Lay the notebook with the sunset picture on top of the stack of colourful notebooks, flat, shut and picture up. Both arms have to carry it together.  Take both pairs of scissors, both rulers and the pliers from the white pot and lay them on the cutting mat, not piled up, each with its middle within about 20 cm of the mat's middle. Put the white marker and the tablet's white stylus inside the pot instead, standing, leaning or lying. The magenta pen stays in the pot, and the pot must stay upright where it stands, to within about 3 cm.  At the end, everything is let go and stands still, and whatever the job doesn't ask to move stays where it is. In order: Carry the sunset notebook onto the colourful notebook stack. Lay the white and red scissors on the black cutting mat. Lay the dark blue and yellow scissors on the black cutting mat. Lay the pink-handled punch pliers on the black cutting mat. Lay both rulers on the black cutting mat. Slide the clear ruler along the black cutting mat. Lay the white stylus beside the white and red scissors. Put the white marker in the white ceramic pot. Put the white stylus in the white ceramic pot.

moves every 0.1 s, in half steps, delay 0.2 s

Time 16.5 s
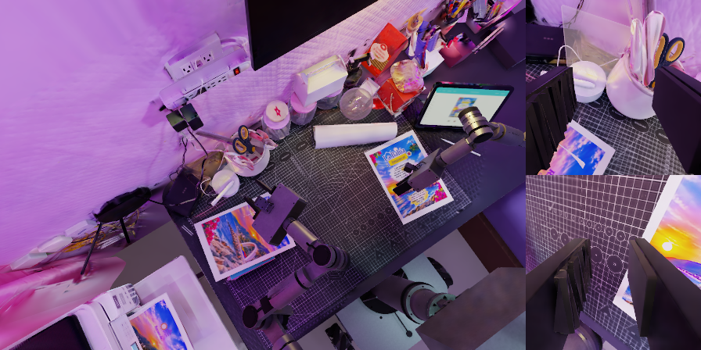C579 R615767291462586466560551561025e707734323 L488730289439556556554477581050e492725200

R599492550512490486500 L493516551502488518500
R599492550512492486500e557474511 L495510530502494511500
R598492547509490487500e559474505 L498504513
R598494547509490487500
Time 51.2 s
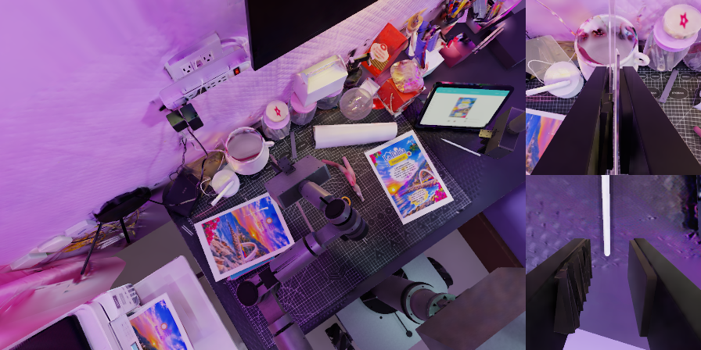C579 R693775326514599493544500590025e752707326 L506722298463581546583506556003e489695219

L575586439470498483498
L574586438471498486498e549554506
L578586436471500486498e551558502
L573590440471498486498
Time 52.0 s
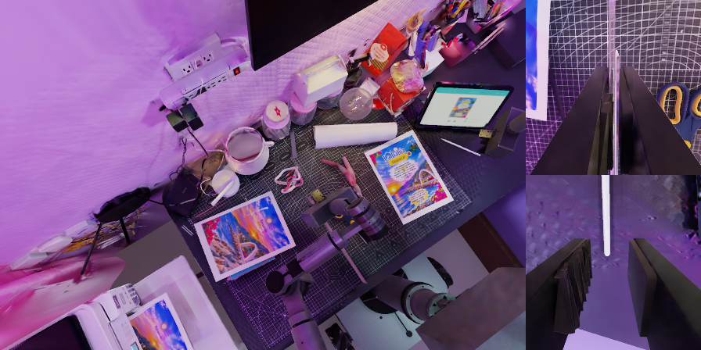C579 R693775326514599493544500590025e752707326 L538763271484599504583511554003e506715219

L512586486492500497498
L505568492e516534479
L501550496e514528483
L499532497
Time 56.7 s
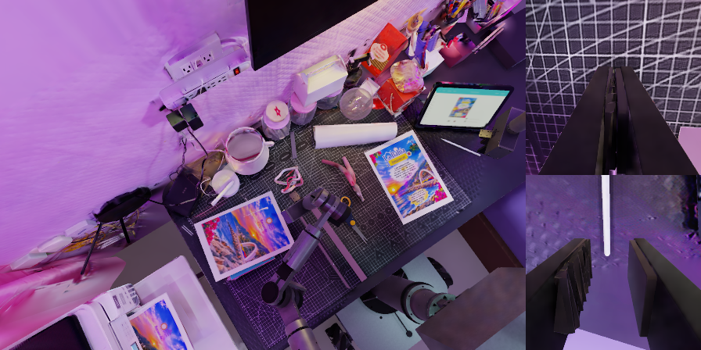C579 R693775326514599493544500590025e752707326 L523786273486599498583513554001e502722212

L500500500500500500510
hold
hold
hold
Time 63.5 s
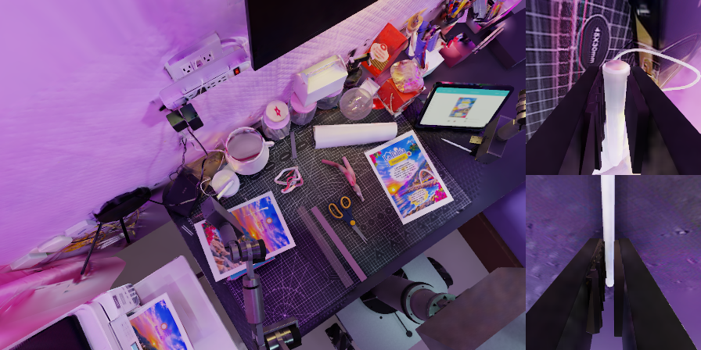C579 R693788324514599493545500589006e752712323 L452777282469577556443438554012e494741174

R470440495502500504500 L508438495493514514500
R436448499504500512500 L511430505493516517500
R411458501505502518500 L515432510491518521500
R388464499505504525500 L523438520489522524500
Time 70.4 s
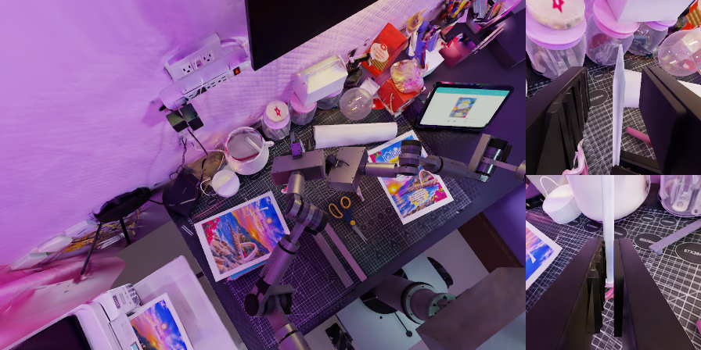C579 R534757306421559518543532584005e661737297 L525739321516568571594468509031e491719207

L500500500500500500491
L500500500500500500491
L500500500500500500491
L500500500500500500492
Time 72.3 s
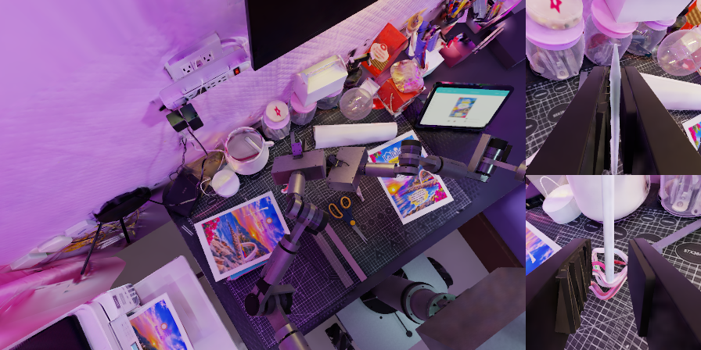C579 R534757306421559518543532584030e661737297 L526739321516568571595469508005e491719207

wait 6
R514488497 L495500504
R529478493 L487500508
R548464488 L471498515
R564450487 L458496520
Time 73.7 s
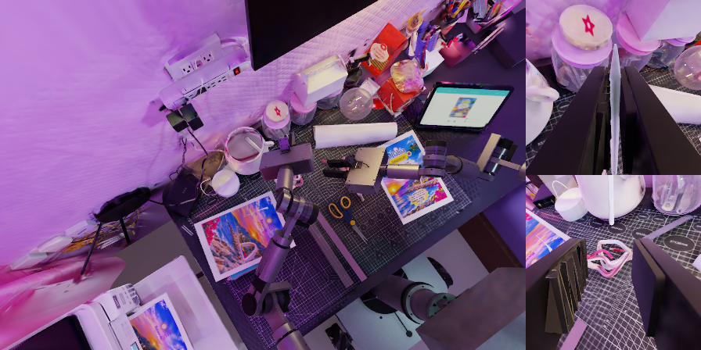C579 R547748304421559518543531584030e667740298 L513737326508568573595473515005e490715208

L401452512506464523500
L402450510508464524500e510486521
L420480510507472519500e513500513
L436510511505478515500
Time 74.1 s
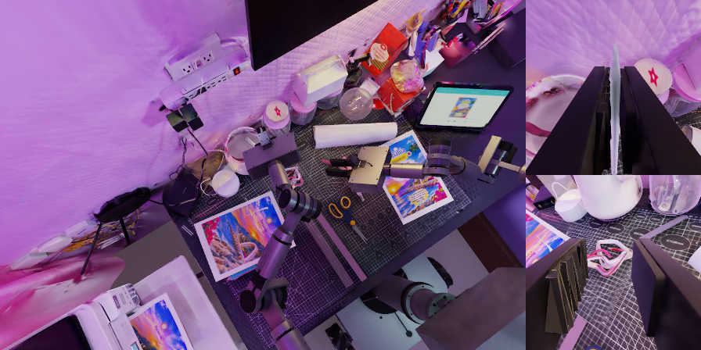C579 R548747304421559518543532584030e667741296 L491726328476563574591489539005e489711211

L460558507503486509500
L482598505501494503500
L488604500
L490592501499498502500
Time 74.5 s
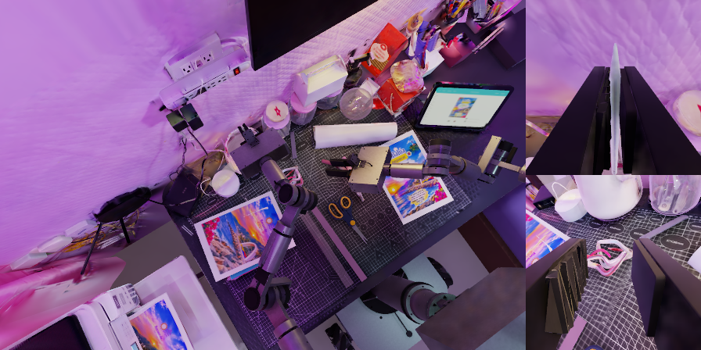C579 R548747304421559518543532584030e667741296 L478735331459557572585495552005e492715211

L496570499
L501552498
L500534500
L500518500
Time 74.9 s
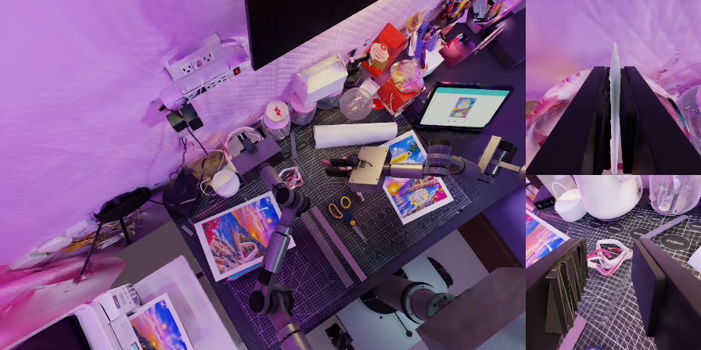C579 R548747304421559518543532584030e667741296 L477751331458556571585496553005e494720208

L501508498500500500526
L500502500500500500526
L500502500500500500506
hold
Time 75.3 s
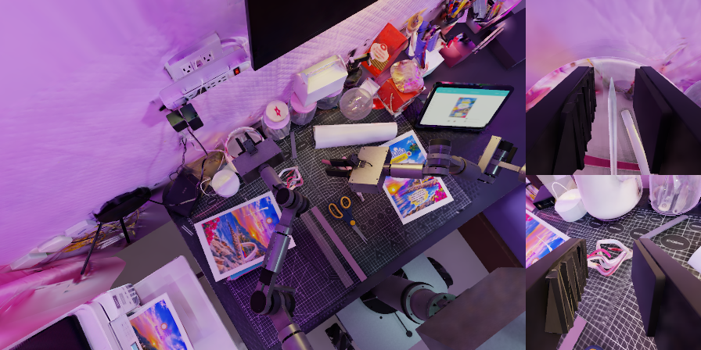C579 R548747304421559518543532584030e667741296 L477753331458556571585496553031e495722207

hold
hold
hold
hold
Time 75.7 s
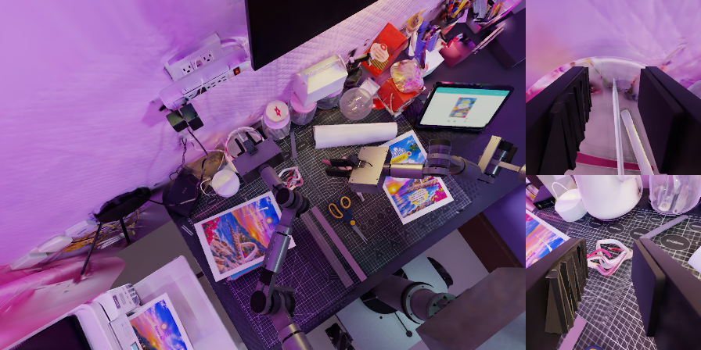C579 R548747304421559518543532584030e667741296 L477753331458556571585496553031e495722207

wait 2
L506490487
L513478477
L530458455
L539438433
L540438435
L537444440
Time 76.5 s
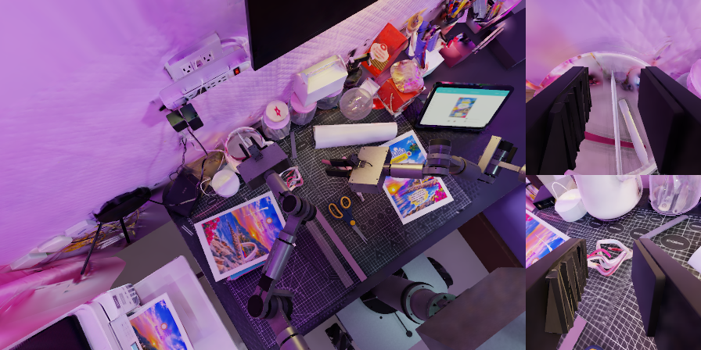C579 R548747304421559518543532584030e667741296 L482746323458557571585496553031e493723204

L525462459
L515478477
L508490488
L503498499
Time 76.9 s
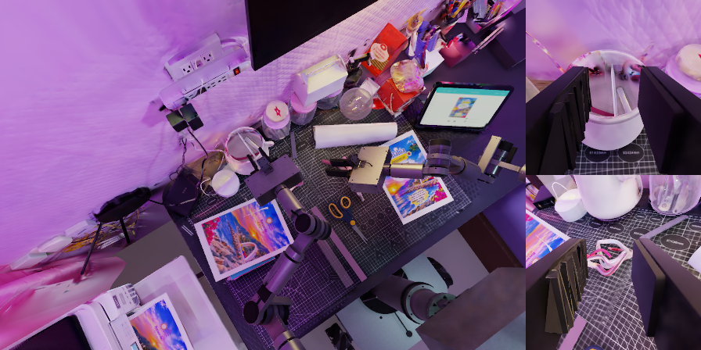C579 R548747304421559518543532584030e667741296 L489736312458556571585496553031e490724201

hold
hold
hold
hold
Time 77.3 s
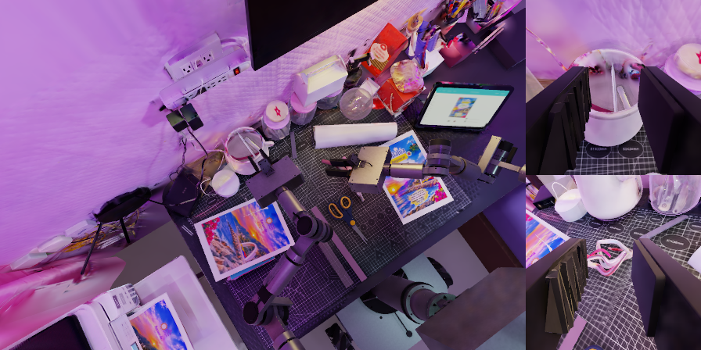C579 R548747304421559518543532584030e667741296 L489736311459556571585496553031e490724200

hold
hold
hold
hold
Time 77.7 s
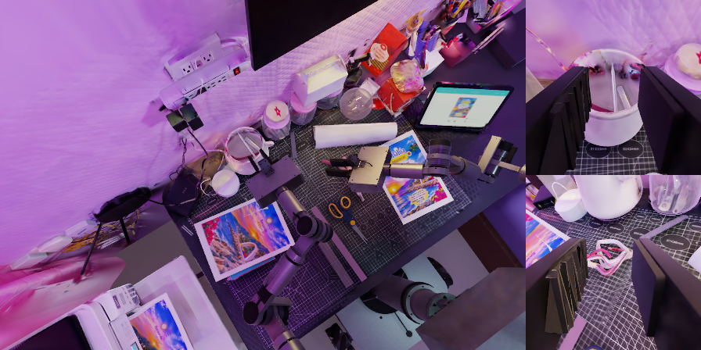C579 R548747304421559518543532584030e667741296 L489736311459556571585496553031e490724200

hold
hold
hold
hold
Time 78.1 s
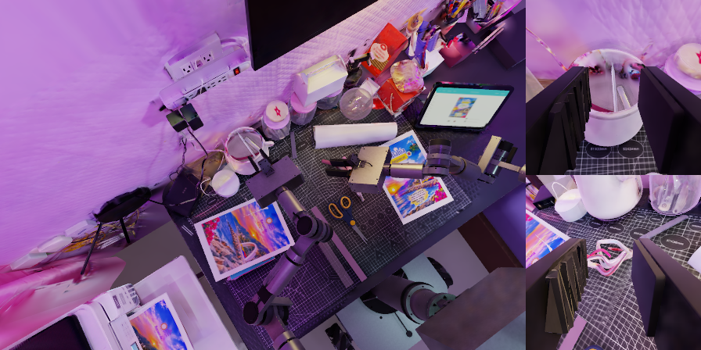C579 R548747304421559518543532584030e667741296 L489736311459556571585496553031e490724200

done
